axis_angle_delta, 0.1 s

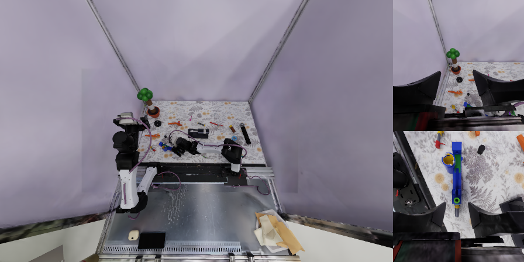R 163 151 78, 28 69 -67, 92 -39 -2, 64. L 216 334 447, 98 13 12, 14 -99 -6, 88. Camera -175 -4 972, 50 0 -87, 1 -100 0

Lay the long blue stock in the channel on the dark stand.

right position: 0.1 0.5 0.8; rotation: 0.64 -0.77 0.00 2.5; gripper: 6.2
left position: 0.0 0.0 0.0
